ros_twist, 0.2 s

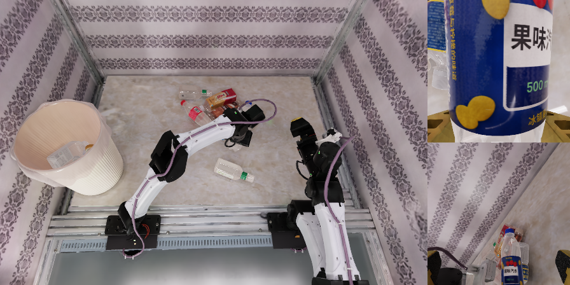R 258 -297 263, 98 6 -18, -12 -50 -85, 93. L 325 -102 93, 35 -10 -93, -33 -94 -2, 53. Camera -181 25 950, 49 -3 -87, -3 -100 2

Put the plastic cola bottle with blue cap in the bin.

right_twist: {linear: {x: 0.000, y: 0.000, z: 0.000}, angular: {x: 0.00, y: 0.00, z: 0.00}}
right_gripper: {position: 0.093}
left_twist: {linear: {x: -0.017, y: 0.104, z: 0.100}, angular: {x: 0.00, y: -0.15, z: 0.18}}
left_gripper: {position: 0.031}
